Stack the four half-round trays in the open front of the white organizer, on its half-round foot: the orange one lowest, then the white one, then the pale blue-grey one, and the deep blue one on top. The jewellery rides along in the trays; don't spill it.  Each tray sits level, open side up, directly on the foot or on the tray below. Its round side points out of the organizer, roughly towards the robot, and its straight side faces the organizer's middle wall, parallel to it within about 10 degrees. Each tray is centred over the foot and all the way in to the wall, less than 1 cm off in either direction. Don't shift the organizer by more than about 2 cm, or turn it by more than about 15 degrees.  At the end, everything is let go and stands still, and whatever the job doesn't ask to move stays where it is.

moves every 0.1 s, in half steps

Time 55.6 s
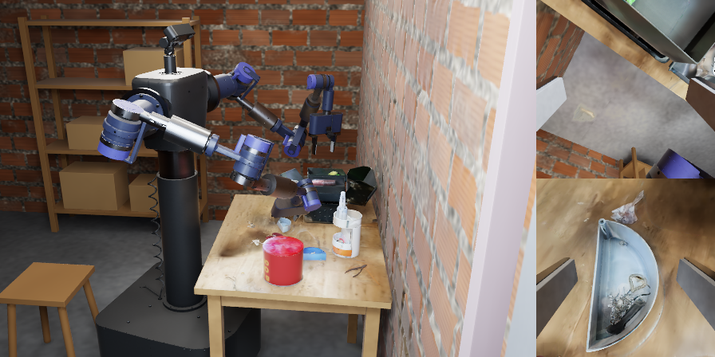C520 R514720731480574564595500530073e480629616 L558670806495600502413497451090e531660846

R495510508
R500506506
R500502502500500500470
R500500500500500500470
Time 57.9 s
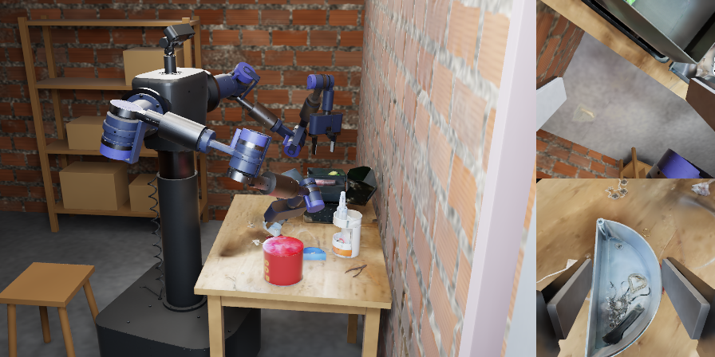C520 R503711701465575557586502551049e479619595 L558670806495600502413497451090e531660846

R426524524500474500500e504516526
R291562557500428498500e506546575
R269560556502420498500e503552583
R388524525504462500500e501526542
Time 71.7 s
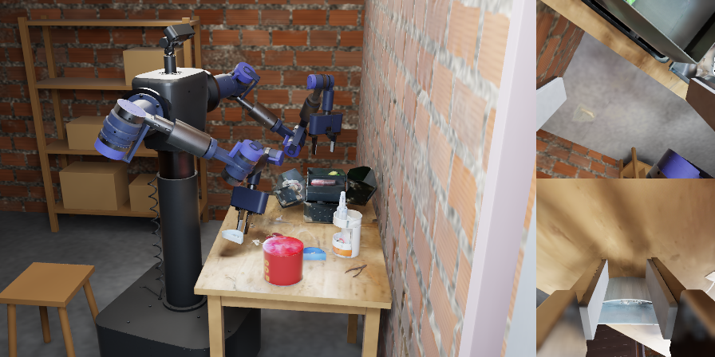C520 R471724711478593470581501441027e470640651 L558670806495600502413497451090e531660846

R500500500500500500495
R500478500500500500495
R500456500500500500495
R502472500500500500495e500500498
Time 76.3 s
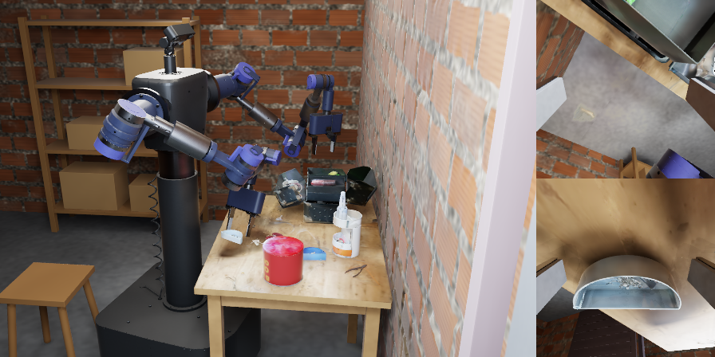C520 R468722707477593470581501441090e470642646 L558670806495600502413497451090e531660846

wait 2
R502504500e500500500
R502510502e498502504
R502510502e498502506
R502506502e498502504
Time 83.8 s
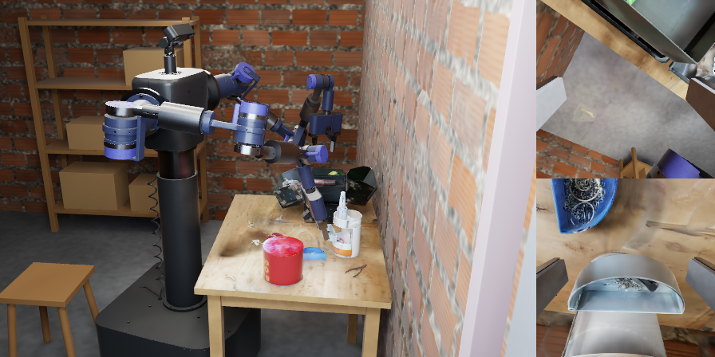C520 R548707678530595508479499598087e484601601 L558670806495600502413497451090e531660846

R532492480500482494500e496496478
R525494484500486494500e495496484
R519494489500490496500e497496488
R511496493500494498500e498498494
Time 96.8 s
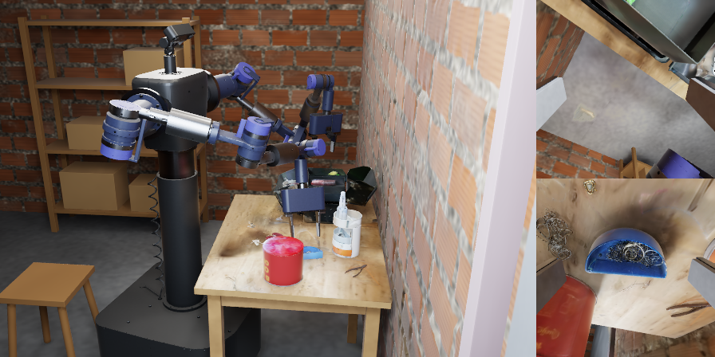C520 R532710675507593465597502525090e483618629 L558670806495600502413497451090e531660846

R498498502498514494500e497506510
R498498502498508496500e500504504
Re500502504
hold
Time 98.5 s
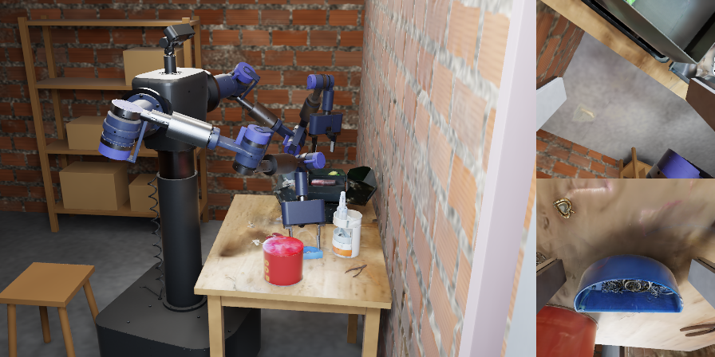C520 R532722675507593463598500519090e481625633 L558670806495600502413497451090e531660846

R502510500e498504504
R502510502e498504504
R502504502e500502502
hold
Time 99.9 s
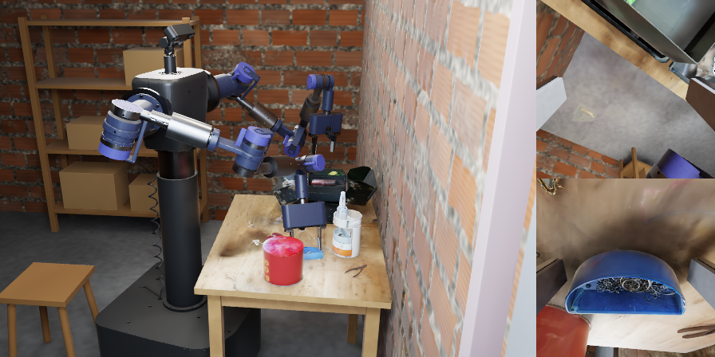C520 R533724672509593464597500523089e481626630 L558670806495600502413497451090e531660846

R500500500500500500495
R500500498500500500495
R500500500500500500495
R500478500500500500507
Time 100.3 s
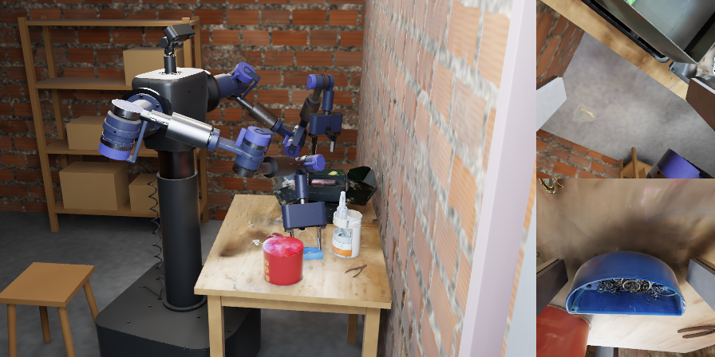C520 R533723672509593464597500524088e481625629 L558670806495600502413497451090e531660846

R500456500
R502472498
R502494498
hold
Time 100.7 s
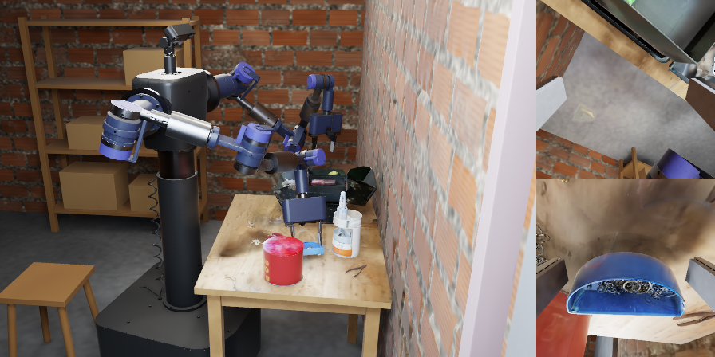C520 R534718671509593464597500524087e482623628 L558670806495600502413497451090e531660846

hold
R502496500500496500500e500498496
R510488499502484500500e503490484
R518478497504468502500e507480466
R522468496504456502500e508472452
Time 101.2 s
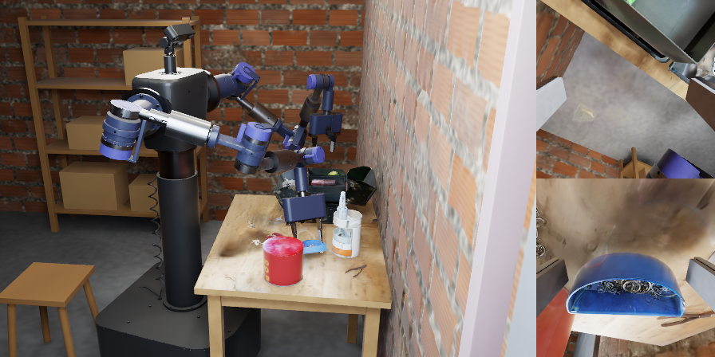C520 R535715672514594468591501541087e483620623 L558670806495600502413497451090e531660846

R523462492504448500500e509466443
R519456491502440500500e507460434
R511454489500436502500e503456432
R501454488500436502500e499454432
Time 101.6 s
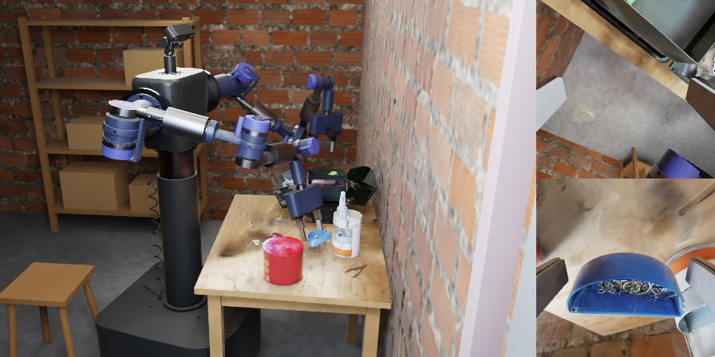C520 R538706671526594479562501578087e484612610 L558670806495600502413497451090e531660846

R491458487498438502500e497456434
R485462489496444502500e495460441
R483470491496454500500e492466451
R485476493498464500500e493474461
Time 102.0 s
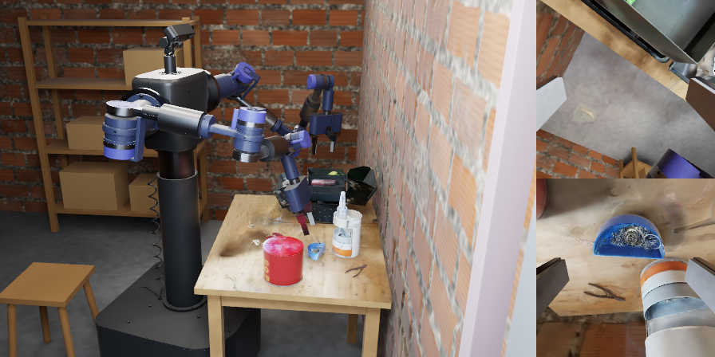C520 R534699669532594488526503596086e483604598 L558670806495600502413497451090e531660846

R489486493498480500500e496484476
R496494496e499494492
hold
hold
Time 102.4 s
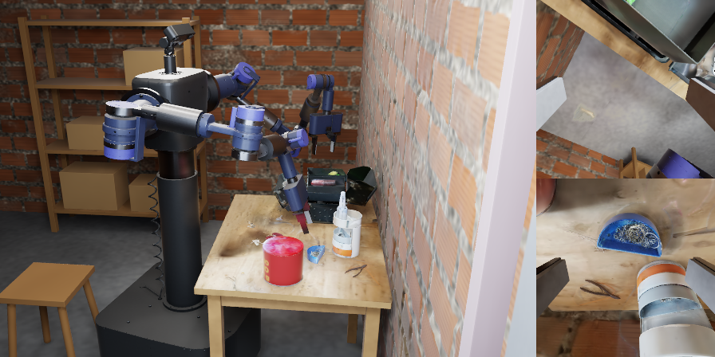C520 R533698669532594489520504598086e482603595 L558670806495600502413497451090e531660846

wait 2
R502500500506500500514
R500500500510500499500
R480480502506500498500
R461462507
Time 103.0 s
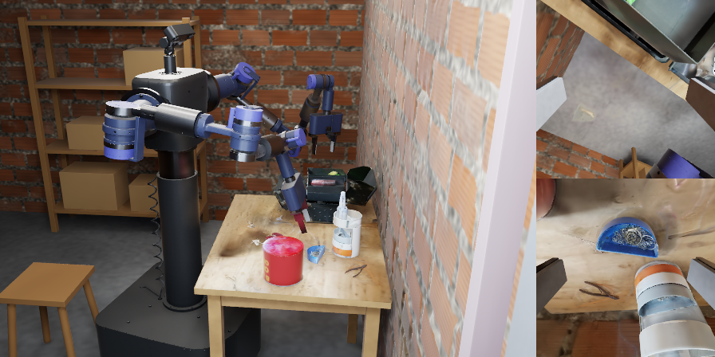C520 R530695669533594493520500598090e481602592 L558670806495600502413497451090e531660846

R477474506
R496494502
hold
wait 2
R510534501500508498500e503522514
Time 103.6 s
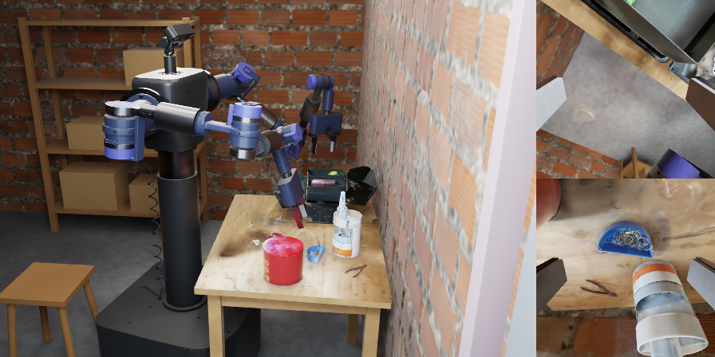C520 R529694670534594493521499598090e481601593 L558670806495600502413497451090e531660846

R526602502498524494500e507562543
R522616506496524494500e506570553
R506558506498510498500e502536528
R500512504
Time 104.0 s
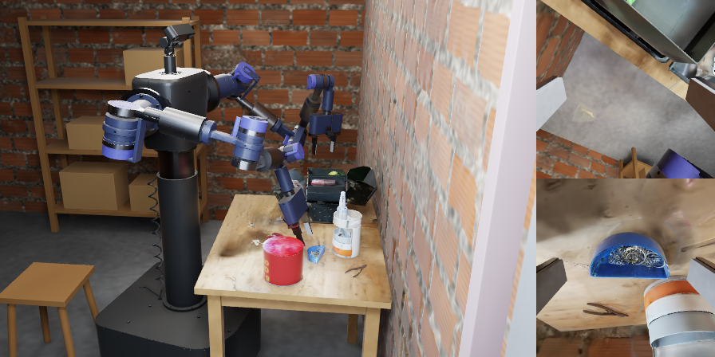C520 R532710670535593488533500594090e482611599 L558670806495600502413497451090e531660846

hold
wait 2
R504524500e500514506
R512570503e497542518
R510580503500502500500e494548522
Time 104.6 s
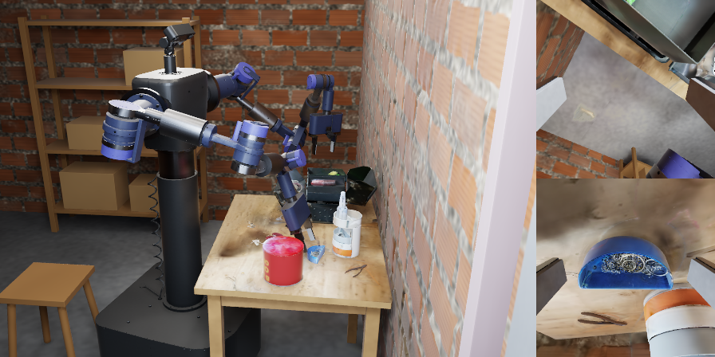C520 R535718670535593488534499594090e482615601 L558670806495600502413497451090e531660846

R502540502e497524512
R498508502
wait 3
R500504500e500502502
R500510502e500506502
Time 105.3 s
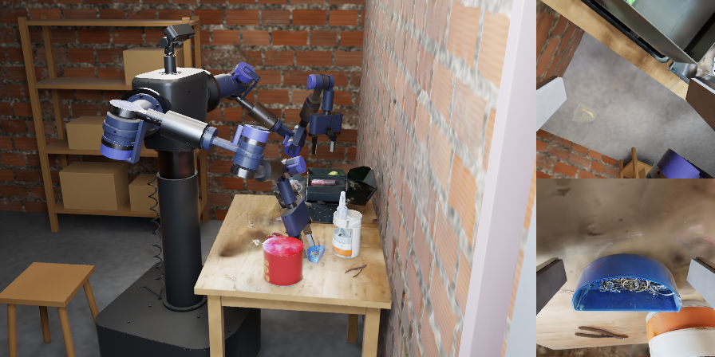C520 R535722670535593487535500594090e481618602 L558670806495600502413497451090e531660846

R500510502e500506502
R498506502e500502500
hold
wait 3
R498504498500498500500
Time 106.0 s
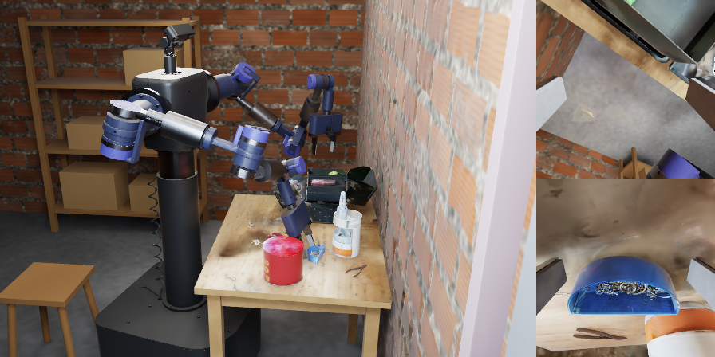C520 R535723671535593488534499594090e481618603 L558670806495600502413497451090e531660846

R496508496
R504504494
R512500495
R512500495
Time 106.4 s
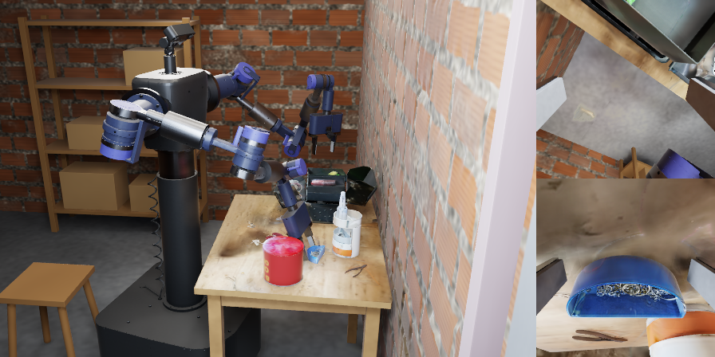C520 R536724670536593488534500594090e481619602 L558670806495600502413497451090e531660846

R510500495
R510500497
R504500498500498500495
R500500500500498500495
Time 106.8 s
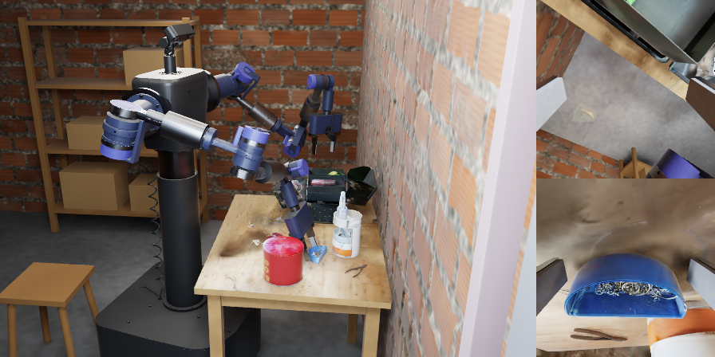C520 R537724669536593488533500594088e481619602 L558670806495600502413497451090e531660846

R500500500500500500495
R500500500500500500495
R500500500500500500495
R500478498500500500507
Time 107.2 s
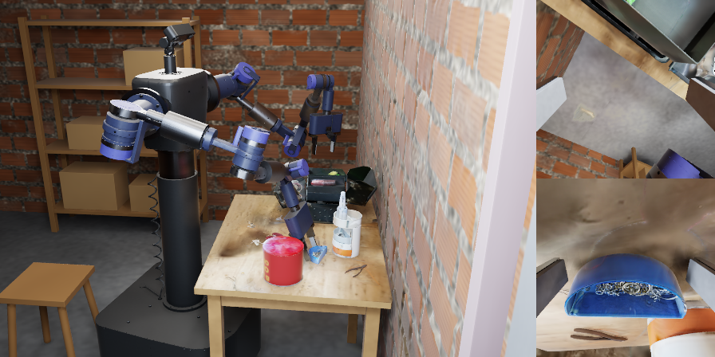C520 R537724669536593488533499594087e481618602 L558670806495600502413497451090e531660846

R500456500
R502470500
R502494500
hold
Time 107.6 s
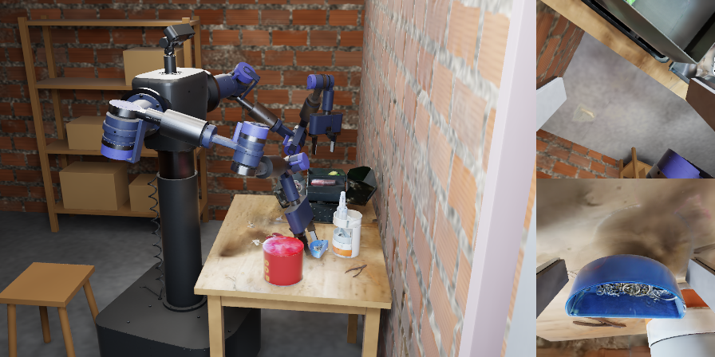C520 R538718669536593488533499594087e482615601 L558670806495600502413497451090e531660846

hold
R502492504500494500500e500494498
R509474517500480502500e502482494
R516454529500466502500e505468490
R519440538502458500500e505458486
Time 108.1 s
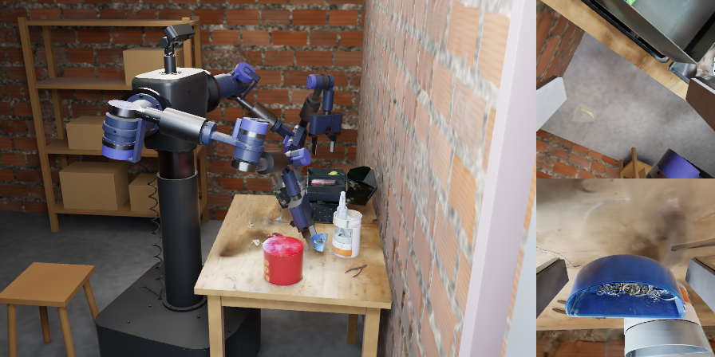C520 R539712674536593495514500599087e482611600 L558670806495600502413497451090e531660846

R519436538502458498500e503456484
R515442533502464496500e501462488
R508462521500478498500e501476492
R504484506500492500500e500490498
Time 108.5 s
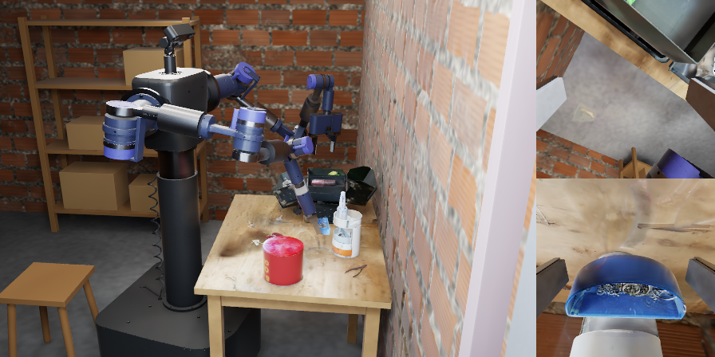C520 R542702680538593504492499600087e483604598 L558670806495600502413497451090e531660846

hold
hold
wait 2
R506502498500498500500e500500500
R517504493498492502500e498502496
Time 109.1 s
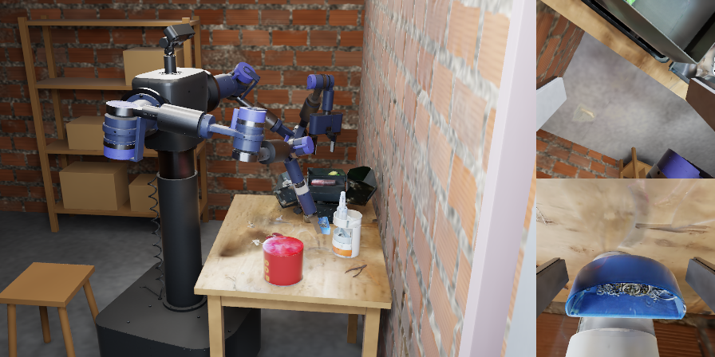C520 R543702679537593505489499599087e482604597 L558670806495600502413497451090e531660846

R529504484498484504500e497504492
R540504479500480506500e497506488
R542504477500482504500e497506490
R536504481500486502500e497504492
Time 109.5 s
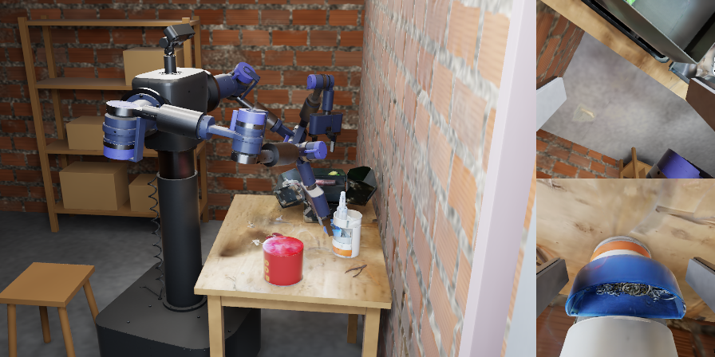C520 R551703675534594509474500597087e482605595 L558670806495600502413497451090e531660846

R523502486502490502500e498504494
R508500495e498502496
hold
hold
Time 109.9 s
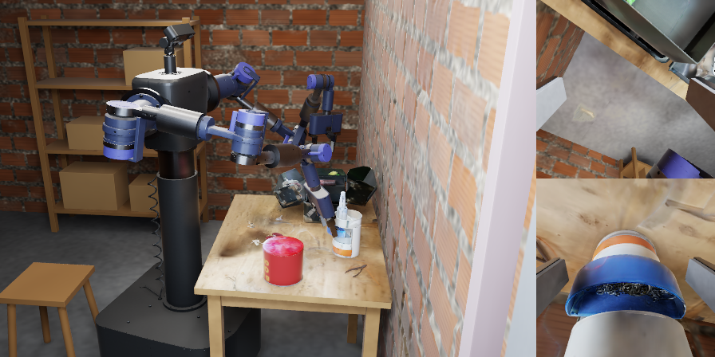C520 R553703674533594510471500596087e482605595 L558670806495600502413497451090e531660846

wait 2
R512502503500500498500e502502506
R531502511500500494500e503506516
R531502513501500492500e503508516
R513502507e502504506
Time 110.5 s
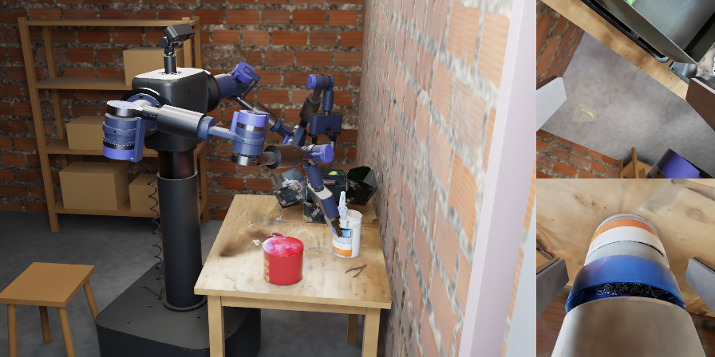C520 R558703675536592511471500596087e482606597 L558670806495600502413497451090e531660846

hold
hold
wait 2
R502502500
R502504500
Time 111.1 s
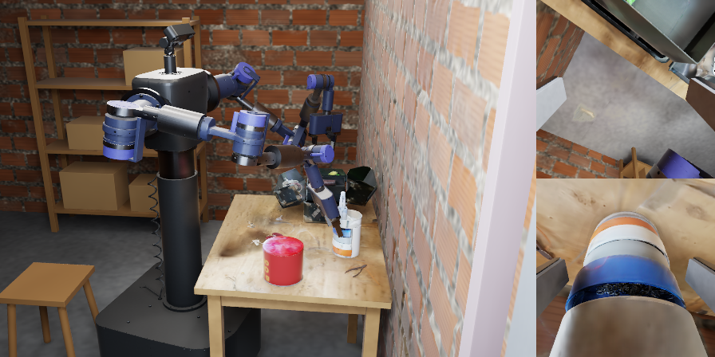C520 R558703676537592511472500596087e482607597 L558670806495600502413497451090e531660846

hold
R500504500
R500504500
R500504500
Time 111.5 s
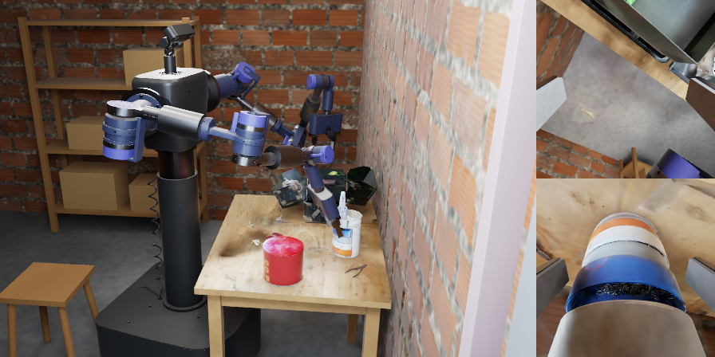C520 R558704676537592511472500596087e482607597 L558670806495600502413497451090e531660846

R502504500
R502504500
R500500500
R500500500
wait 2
R500500500500500500514
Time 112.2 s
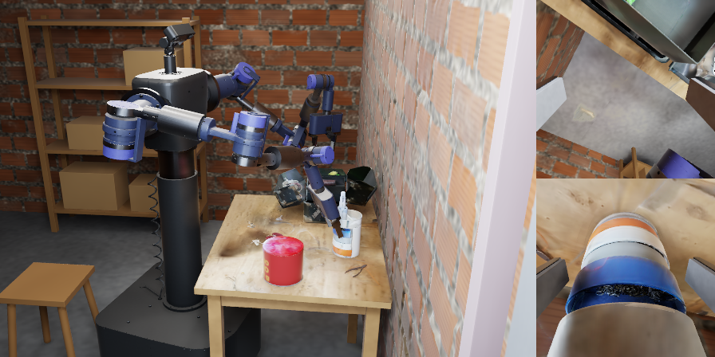C520 R558704676537592511472500596087e482607597 L558670806495600502413497451090e531660846

hold
R484484495500500504500
R469466491500500506500
R483476493
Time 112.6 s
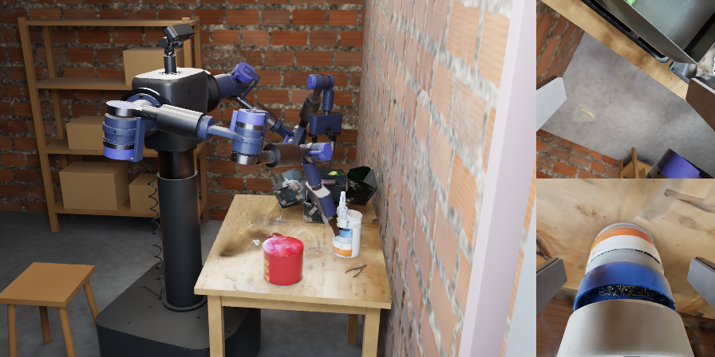C520 R555701675535593511471500596090e482605596 L558670806495600502413497451090e531660846

R498494498
R500500498
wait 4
R451498556498482504500e503514516
R361490653497448508500e506542549
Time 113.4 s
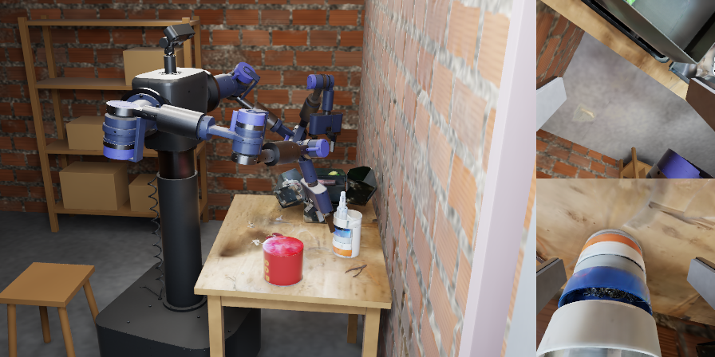C520 R546700684531594513461500592090e482606597 L558670806495600502413497451090e531660846

R349482662498444506500e506546553
R426488576500474502500e502524528
R487498515
hold
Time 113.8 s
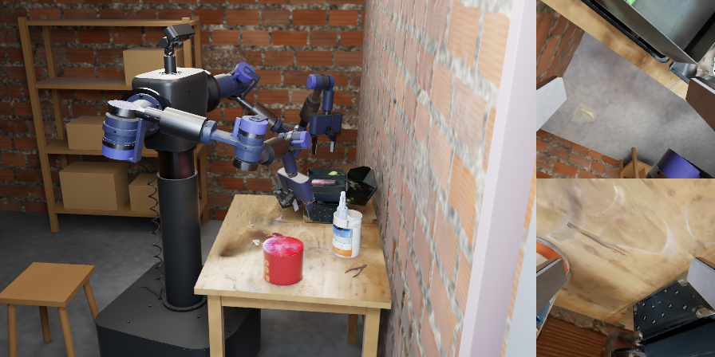C520 R531698700526595518444499583090e483612603 L558670806495600502413497451090e531660846

hold
hold
hold
hold
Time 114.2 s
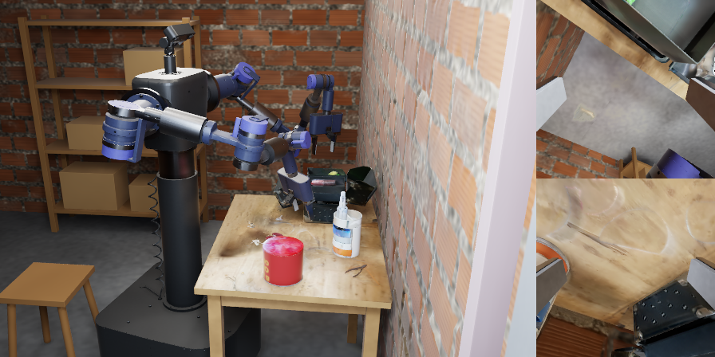C520 R531698700526595518444499583090e483612603 L558670806495600502413497451090e531660846

hold
hold
hold
hold
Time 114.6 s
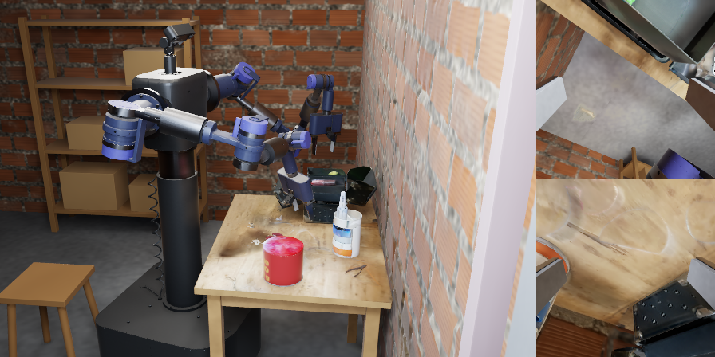C520 R531698700526595518444499583090e483612603 L558670806495600502413497451090e531660846

hold
hold
hold
hold
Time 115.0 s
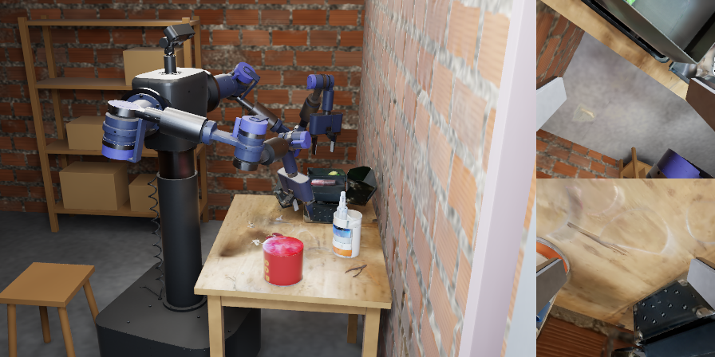C520 R531698700526595518444499583090e483612603 L558670806495600502413497451090e531660846

done
